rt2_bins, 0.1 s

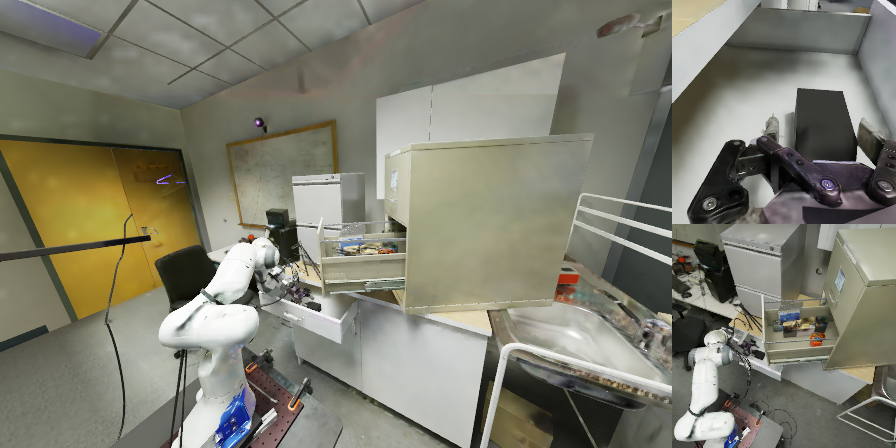R 574 175 -93, 13 -88 -46, -99 -15 2, 76. Camera -168 -561 658, 80 55 -24, 55 -83 -6

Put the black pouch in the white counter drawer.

0 128 128 128 128 128 128 12
